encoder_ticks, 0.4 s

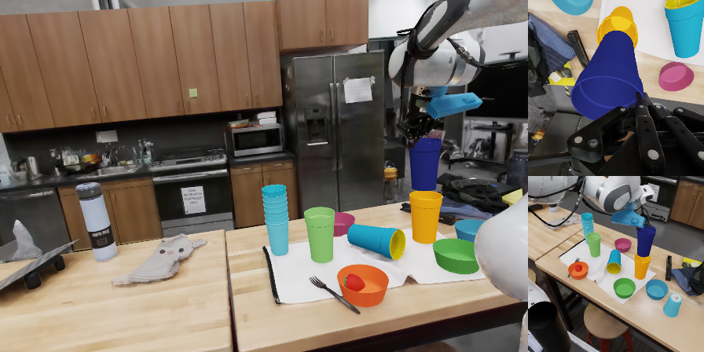R joints -12 -15 -9 -129 3 138 -25, 532 -204 313, 39 -8 -92, 0 100 -9, 4. Camera -207 435 494, 94 -23 -25, -27 -96 -10
1908,1872,1943,576,2079,3622,1764,4

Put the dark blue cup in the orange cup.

1914,1849,1924,549,2116,3638,1733,0
